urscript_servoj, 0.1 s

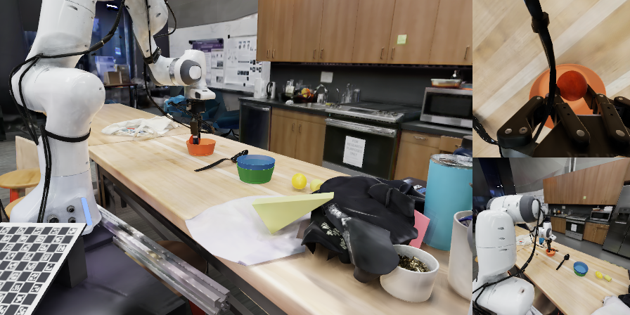R joints 15 16 0 -123 0 140 66, 553 143 53, 0 0 -100, 78 63 0, 40. Camera -303 -841 344, 72 64 -27, 67 -74 1
servoj([0.2543, 0.2797, -0.0014, -2.1457, -0.0072, 2.4457, 1.1438])
rq_move(138)

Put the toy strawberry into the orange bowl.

servoj([0.2542, 0.2919, -0.0013, -2.1667, -0.0077, 2.4797, 1.1435])
rq_move(255)
